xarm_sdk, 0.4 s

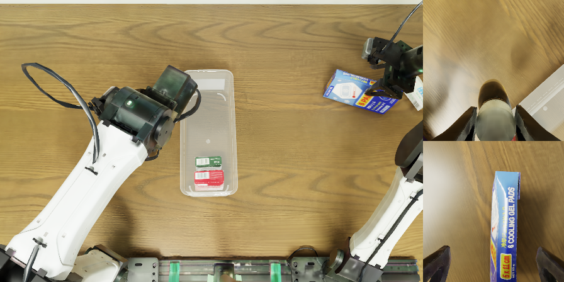R 438 -357 141, 14 39 -91, 95 -31 1, 70. L 266 177 225, 28 31 -91, 76 -65 1, 29. Camera 30 35 893, 32 -1 -95, 0 -100 1
right.set_servo_cartesian([438.3, -356.9, 141.2, 179.5, -24.7, 71.9])
right.set_gripper_position(627)
left.set_servo_cartesian([266.0, 177.2, 224.6, 179.3, -24.9, 49.8])
left.set_gripper_position(260)

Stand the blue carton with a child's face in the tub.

right.set_servo_cartesian([438.3, -356.7, 141.4, 179.4, -24.7, 72.0])
right.set_gripper_position(624)
left.set_servo_cartesian([297.0, 145.6, 237.2, 180.4, -24.8, 35.5])
left.set_gripper_position(210)
